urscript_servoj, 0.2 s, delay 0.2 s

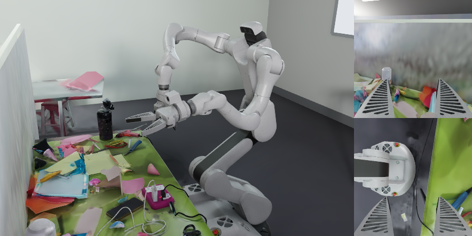R joints 39 -24 -121 -104 60 -57 38, 319 -68 95, 0 0 -100, 100 7 0, 119. L joints 55 2 -14 -116 -3 48 -1, 610 391 328, 98 19 -11, 20 -98 8, 119. Base. Camera 948 1607 821, -36 -87 -34, -92 39 0
servoj([0.6798, -0.4174, -2.1091, -1.8095, 1.0408, -0.9949, 0.6625]) # right
rq_move(2) # right
servoj([0.9628, 0.0303, -0.2500, -2.0320, -0.0577, 0.8308, -0.0100]) # left
rq_move(3) # left
set_base([0.000, 0.000, 0.0000])

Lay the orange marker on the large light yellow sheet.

set_base([0.019, 0.003, 0.0029])
